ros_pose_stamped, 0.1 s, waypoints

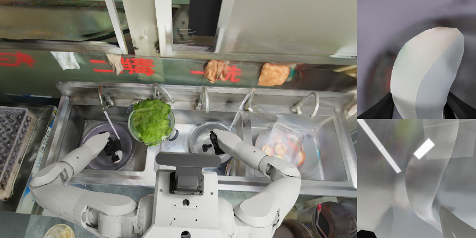R 456 -238 -173, -14 -25 -96, 97 15 -18, 56. L 424 444 -178, -6 -13 -99, -44 89 -9, 56. Camera -27 22 1310, 43 1 -90, 4 -100 0
right_pose: {position: {x: 0.4556, y: -0.2385, z: -0.1734}, orientation: {x: 0.637, y: 0.757, z: -0.141, w: 0.024}}
right_gripper: {position: 0.0562}
left_pose: {position: {x: 0.4241, y: 0.4438, z: -0.1783}, orientation: {x: 0.226, y: -0.971, z: 0.058, w: 0.047}}
left_gripper: {position: 0.0563}

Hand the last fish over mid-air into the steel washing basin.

right_pose: {position: {x: 0.4547, y: -0.2338, z: -0.1965}, orientation: {x: 0.635, y: 0.759, z: -0.139, w: 0.020}}
left_pose: {position: {x: 0.4302, y: 0.4500, z: -0.1829}, orientation: {x: 0.204, y: -0.978, z: 0.045, w: 0.024}}
left_gripper: {position: 0.0519}
